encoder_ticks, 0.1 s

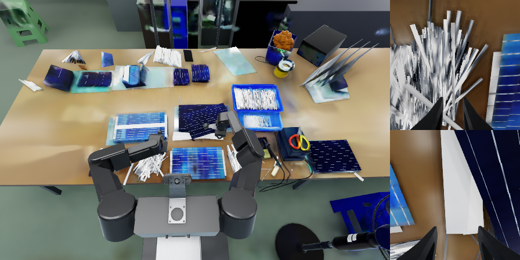R joints -60 21 53 -39 -33 71 68, 553 -228 47, 0 0 -100, 99 -10 0, 45. L joints 56 -30 -82 97 71 62 -78, 421 141 56, -1 -1 -100, -5 -100 1, 22. Camera -132 -44 1197, 53 -2 -85, -2 -100 1
1365,2291,2650,1604,1678,2861,2818,45,2687,1710,1120,3146,2858,2756,1161,22

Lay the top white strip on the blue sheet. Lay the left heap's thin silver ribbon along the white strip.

1369,2289,2652,1609,1700,2858,2793,45,2677,1714,1120,3135,2860,2750,1175,22
